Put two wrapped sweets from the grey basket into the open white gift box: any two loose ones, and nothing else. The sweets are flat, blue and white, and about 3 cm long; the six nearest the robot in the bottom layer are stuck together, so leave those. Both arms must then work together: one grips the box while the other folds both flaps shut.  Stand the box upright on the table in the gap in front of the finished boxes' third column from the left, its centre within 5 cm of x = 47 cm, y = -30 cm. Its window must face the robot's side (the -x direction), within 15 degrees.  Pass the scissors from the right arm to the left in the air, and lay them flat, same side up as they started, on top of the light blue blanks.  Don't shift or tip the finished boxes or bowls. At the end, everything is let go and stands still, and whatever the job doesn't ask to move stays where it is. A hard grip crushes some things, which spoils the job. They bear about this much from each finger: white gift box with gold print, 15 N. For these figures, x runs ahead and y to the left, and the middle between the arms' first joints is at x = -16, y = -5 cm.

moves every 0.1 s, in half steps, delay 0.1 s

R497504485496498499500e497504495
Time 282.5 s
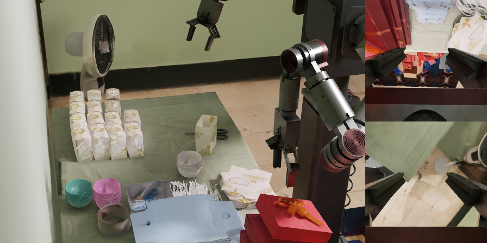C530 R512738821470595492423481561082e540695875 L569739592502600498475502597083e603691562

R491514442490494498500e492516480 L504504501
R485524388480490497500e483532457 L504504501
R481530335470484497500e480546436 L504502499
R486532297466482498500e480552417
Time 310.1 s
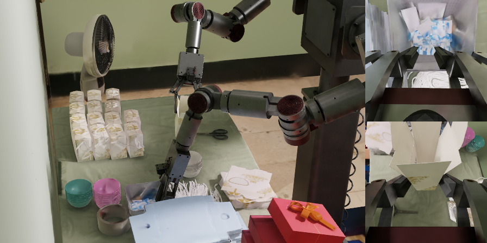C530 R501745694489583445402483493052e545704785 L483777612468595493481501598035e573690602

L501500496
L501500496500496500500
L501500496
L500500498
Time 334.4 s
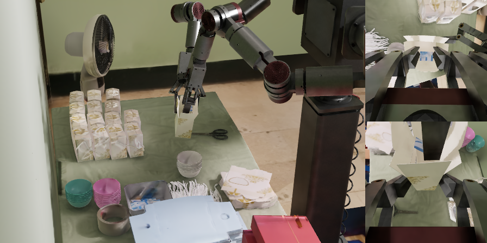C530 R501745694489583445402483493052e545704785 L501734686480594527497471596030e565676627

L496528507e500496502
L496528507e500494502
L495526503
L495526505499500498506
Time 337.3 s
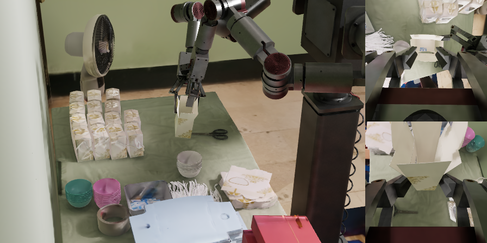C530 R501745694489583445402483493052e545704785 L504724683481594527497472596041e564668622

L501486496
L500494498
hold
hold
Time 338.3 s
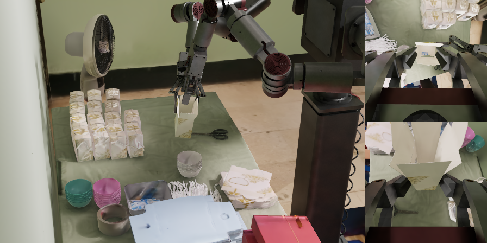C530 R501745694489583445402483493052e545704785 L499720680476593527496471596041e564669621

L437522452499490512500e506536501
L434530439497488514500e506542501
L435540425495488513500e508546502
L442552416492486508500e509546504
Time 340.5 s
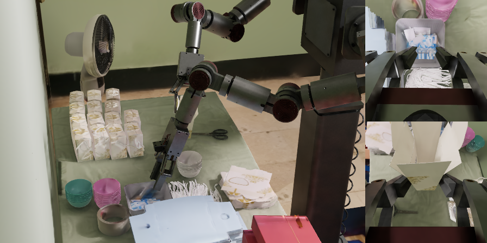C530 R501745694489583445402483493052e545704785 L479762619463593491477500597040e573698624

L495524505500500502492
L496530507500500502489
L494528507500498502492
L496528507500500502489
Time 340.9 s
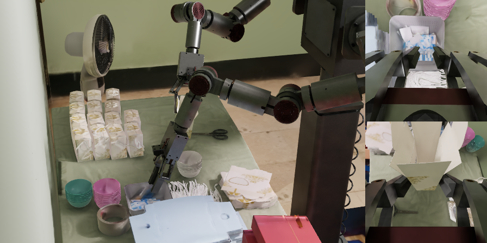C530 R501745694489583445402483493052e545704785 L477767621461592491476499597027e574700624

L496526507500500502491
L496528507500498500489e501500494
L494528507498500500491e499498494
L496528501498500501494
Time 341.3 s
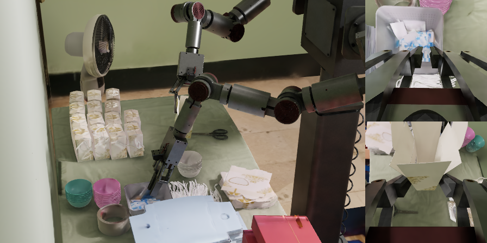C530 R501745694489583445402483493052e545704785 L476773623461591491476500597014e574701625

L498528501
L500528502
L500526502
L500520498
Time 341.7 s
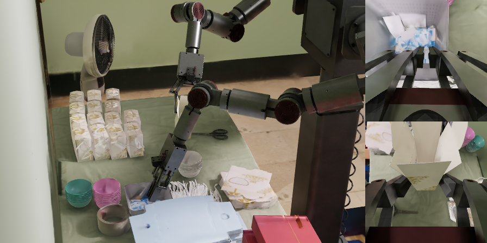C530 R501745694489583445402483493052e545704785 L476778623460591490475500597010e575701625

L503516497
L502508490500502500500
L504504484
L507504479500502500500
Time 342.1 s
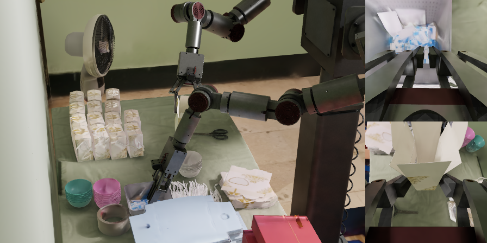C530 R501745694489583445402483493052e545704785 L475780622459591490477500597010e575702624

L507502479500504500500
L507504479
L507504479500502500500
L507502479500504500500e504504472
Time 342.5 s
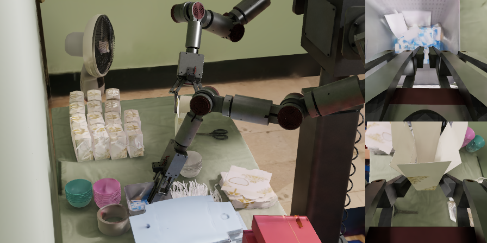C530 R501745694489583445402483493052e545704785 L476780619459591491479500598010e576704621

L507504479e504502472
L506504483
L506502485500502498500
L508502485
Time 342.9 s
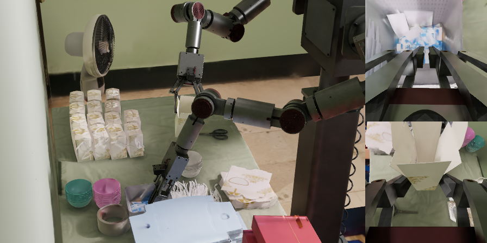C530 R501745694489583445402483493052e545704785 L477780616458591492481499598010e577705618

L506502485
L504496491498502500500
L504488493
L503486497500500500512
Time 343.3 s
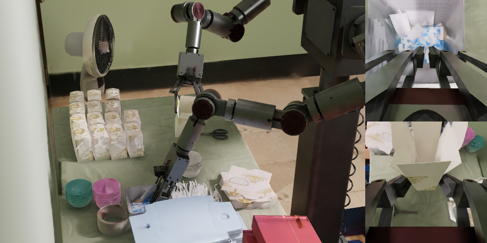C530 R501745694489583445402483493052e545704785 L478779613459591492482500598010e578705616

L500484502500498500512
L499490504500496500522
L499496506500496500515
L499500506500496500509
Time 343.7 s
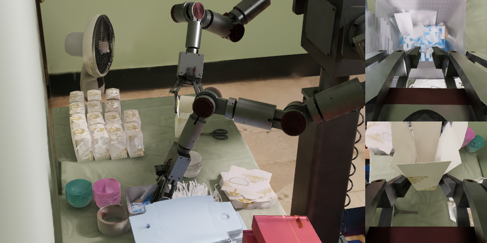C530 R501745694489583445402483493052e545704785 L479778613460591492480500598029e578705616

L497502503500496500506
L497502503500498500505
L499502504
L499502504500498500500
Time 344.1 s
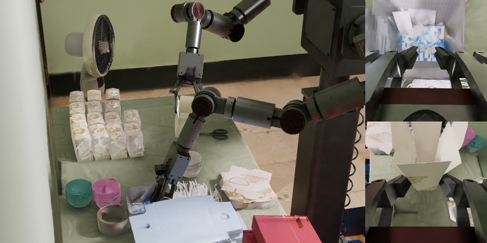C530 R501745694489583445402483493052e545704785 L479779614460591491478500598038e577705617

L500504502
L500504502
L500504500
L500504500
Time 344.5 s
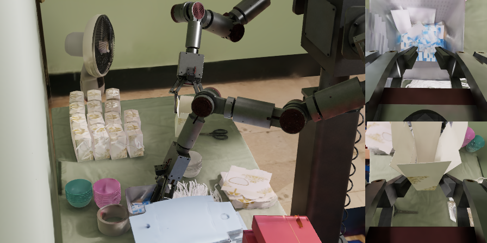C530 R501745694489583445402483493052e545704785 L479779614461591491477500597038e577704617

L500504500
hold
hold
hold
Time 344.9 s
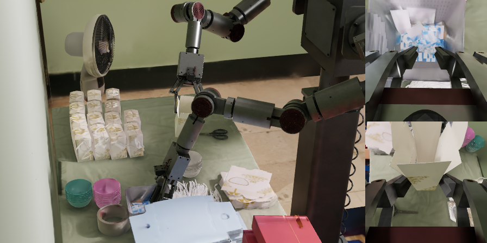C530 R501745694489583445402483493052e545704785 L478780614460591491477500597038e577704618

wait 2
L498502501500498498500
L497500503501496496500
L495498505501494496500
L495498505501494496500
L495500505
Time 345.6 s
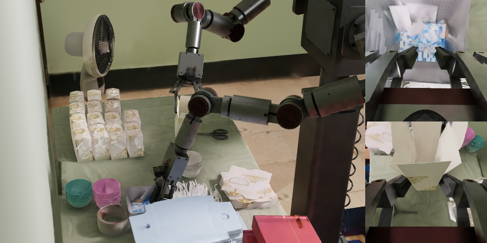C530 R501745694489583445402483493052e545704785 L479781614464593489474501597038e575701619

L495502503
L500504502
L500504500
hold
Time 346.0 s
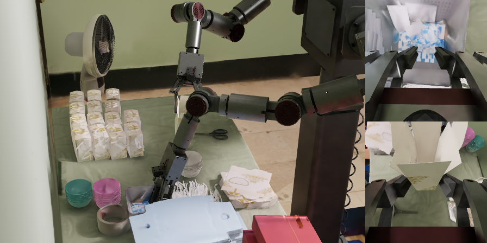C530 R501745694489583445402483493052e545704785 L478781615464593489473501596038e574700620

L500502500
L500504502
L500506500
L500506500
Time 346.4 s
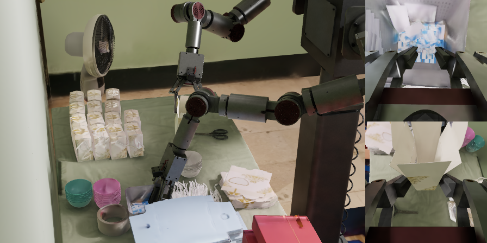C530 R501745694489583445402483493052e545704785 L477781615464593489473501596038e574699620

L500504500
L502504500
L500504502
L500506502
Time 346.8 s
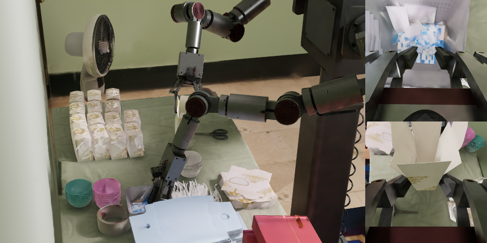C530 R501745694489583445402483493052e545704785 L477782615463592489473501596038e573699620

L500504500
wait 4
L501502504
L503502507
L502502509
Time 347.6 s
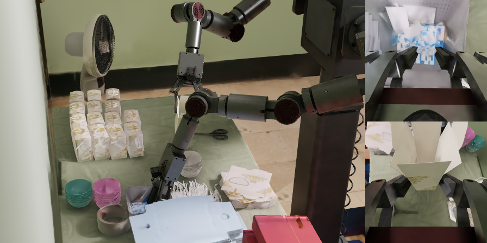C530 R501745694489583445402483493052e545704785 L476782615463592489473501596039e573699621

L502502511
L500502510
L501502506
L503500507
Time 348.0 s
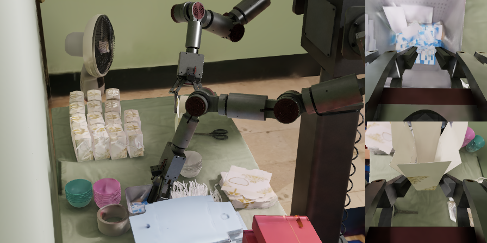C530 R501745694489583445402483493052e545704785 L476782616463592489473501596039e573699622

L503502507
L502502509
L501502506
L501502506
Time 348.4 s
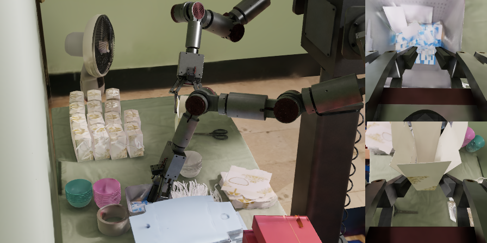C530 R501745694489583445402483493052e545704785 L476782618463592489473501596039e573699622

L501500506
L503502507
L501502506
L501502506
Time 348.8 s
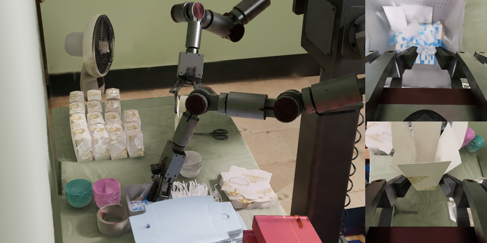C530 R501745694489583445402483493052e545704785 L476782619463592489474501596039e573699623

L501500506
L503502505
L503502505
L501502506
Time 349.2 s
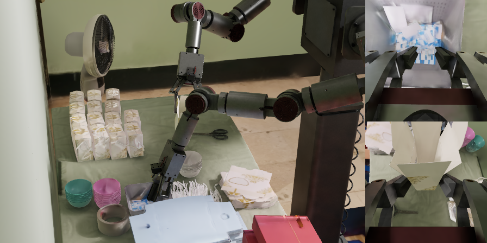C530 R501745694489583445402483493052e545704785 L476782620463592489474501596039e573698623

L501502506
L501502504
hold
Le500496492
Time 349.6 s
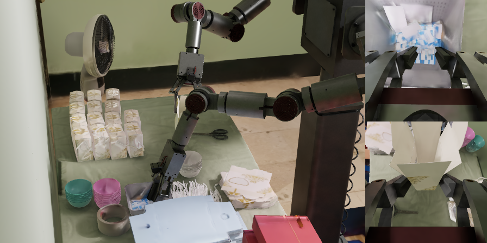C530 R501745694489583445402483493052e545704785 L476782620463592489474501596039e573698624

Le500496492
hold
hold
hold
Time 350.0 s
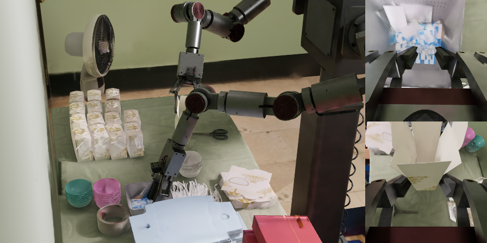C530 R501745694489583445402483493052e545704785 L476782621463592489474501597039e573698623

L502500500502498500494
L501500502502498500494
L502504500500500498489
L500502500500500500489
L500498500500500500489
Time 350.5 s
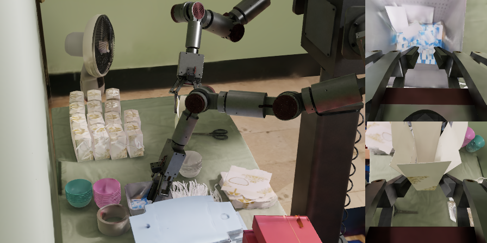C530 R501745694489583445402483493052e545704785 L476781621463592489473500596032e573698623

L504502501500500500491
L502502500500500500494
L502502500500500500494
L500500500500500500504
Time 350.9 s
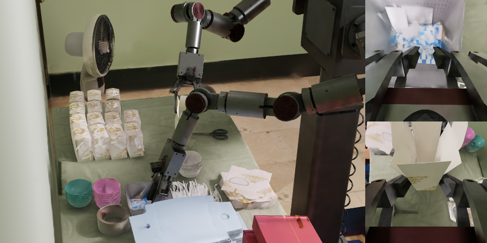C530 R501745694489583445402483493052e545704785 L476781621462592489474500596030e573698623

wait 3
L502496500
L502490500
L504484501
L501482502
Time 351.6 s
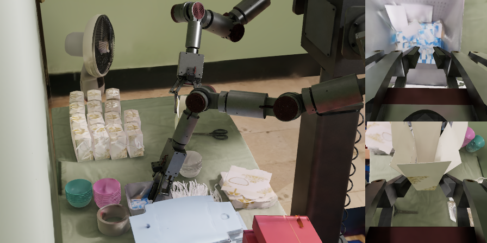C530 R501745694489583445402483493052e545704785 L477781621463592489474501597030e573698623

L502478500
L502472500
L504472501
L504472501
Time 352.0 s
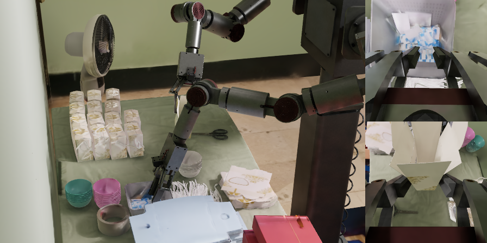C530 R501745694489583445402483493052e545704785 L477776621463592489474501597030e573699622

L504472501
L504472501
L504470501
L504470501
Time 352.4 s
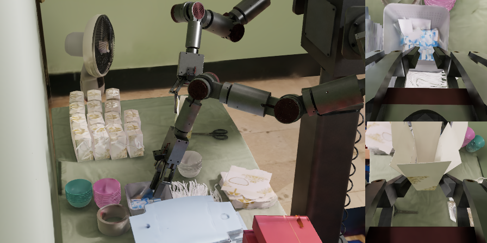C530 R501745694489583445402483493052e545704785 L479771621463592489474501596030e573699621

L503472503
L503472503
L503474503e495490485
L501476502e495488485
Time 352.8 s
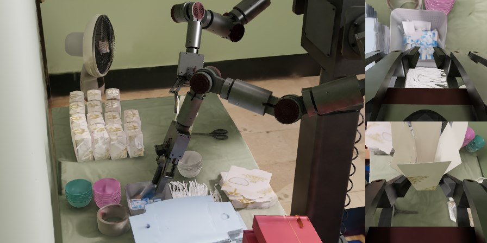C530 R501745694489583445402483493052e545704785 L480766622464593490473500596030e573699620

L500486498
L500494500
hold
hold
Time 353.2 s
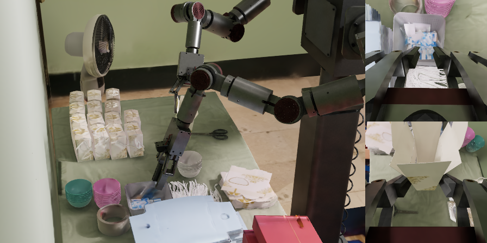C530 R501745694489583445402483493052e545704785 L480764622464593490473500596030e573697618

hold
L503480531506500499500e495492503
L514430606523504497500e485474513
L537370683536514496500e476454525
L573328723538528495500e472442532
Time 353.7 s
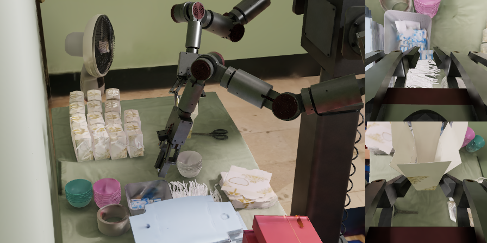C530 R501745694489583445402483493052e545704785 L483754636465594500474490596030e571694620

L607322708531536491500e473436535
L613350656520536492500e478440532
L580404589509526498500e487462520
L533462533502512500500e496484507
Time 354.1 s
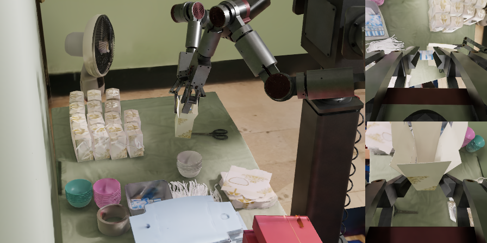C530 R501745694489583445402483493052e545704785 L503722673473593526495472596030e566683625

L507492506
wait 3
L501504504
L500504508
L499508514500502498500
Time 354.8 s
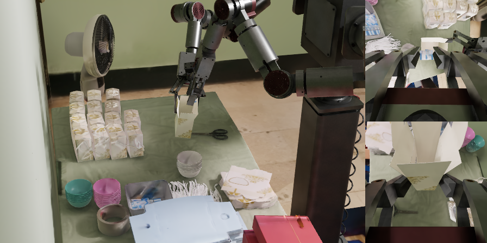C530 R501745694489583445402483493052e545704785 L505719676474593527498471596030e566681626

L497510522
L496512524499500498500e498484501
L498512524499500496500e496482499
L495512519
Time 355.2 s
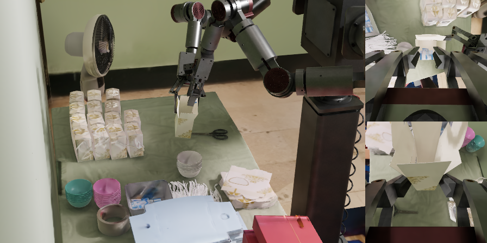C530 R501745694489583445402483493052e545704785 L505723680477593527498471596030e566680628

L495512521500502498500
L496518518
L495522511500500498504
L496526509e499496494
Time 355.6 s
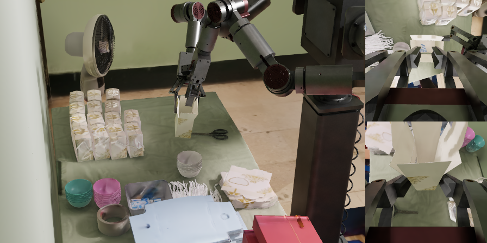C530 R501745694489583445402483493052e545704785 L504725684478594528497471596023e566679629

L496526507500500498500e498494491
L500500500
L500500500500500500514
L500506500
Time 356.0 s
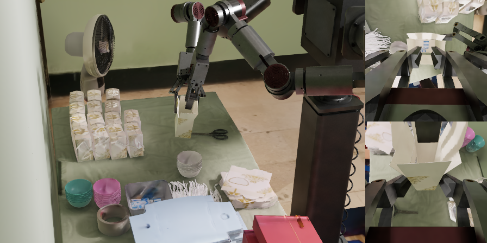C530 R501745694489583445402483493052e545704785 L504729685479594528497471596023e566678629

L500504500500500500495
L500502500500500500489
L500500500500500500491
hold
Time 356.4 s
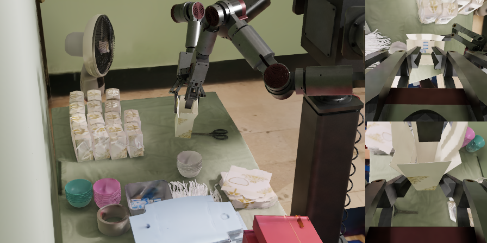C530 R501745694489583445402483493052e545704785 L503728685479594528498471596022e566678628

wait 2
L500498498500500500489
L503494497500500498489
L505488495499502498482
L508484494499502498488
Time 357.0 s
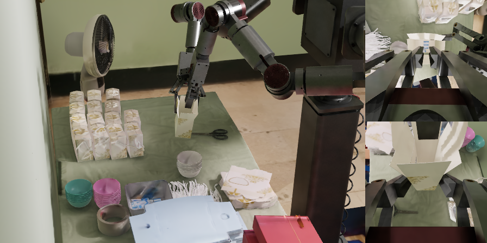C530 R501745694489583445402483493052e545704785 L504728685480594528498471596008e566678628

L510480494
L512480494e496484483
L516480493e495486478
L518482492
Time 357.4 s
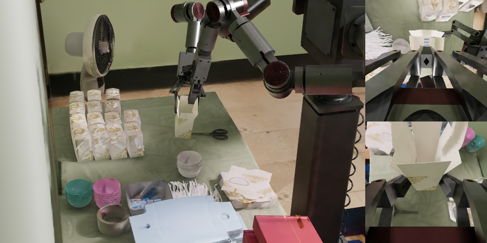C530 R501745694489583445402483493052e545704785 L507725684481594528498471596000e565676627

L522488495
L525492498
L527496498
L529500501
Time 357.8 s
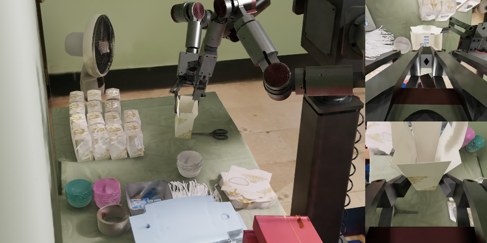C530 R501745694489583445402483493052e545704785 L511721683480594527498472596000e565676624

L526506502
L526510502e502510484
L522516503e504510484
L518520502
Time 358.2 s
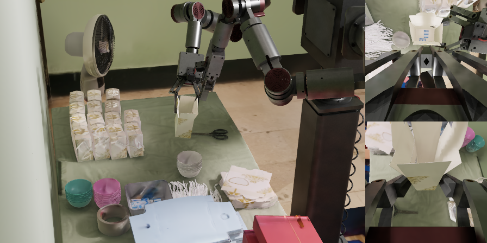C530 R501745694489583445402483493052e545704785 L516722684480594528498471596000e566679622

L511524505
L505526505
L493518503
L483510502
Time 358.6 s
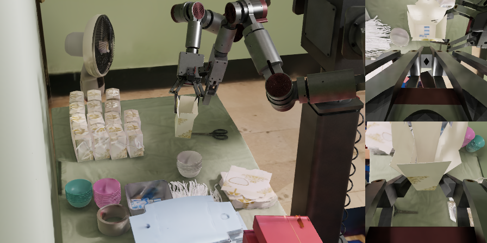C530 R501745694489583445402483493052e545704785 L518727684480594528498471596000e566682621

L475504500
L473500500
L473502500e494478501
L473504502e494478501
